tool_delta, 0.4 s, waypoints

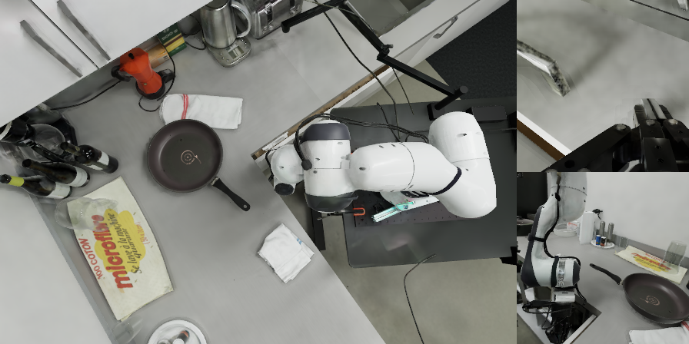R 136 1312 363, 13 73 67, -64 57 -51, 0. Camera 1448, 0 98 19, 100 0 0

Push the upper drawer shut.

R446519538496469508499
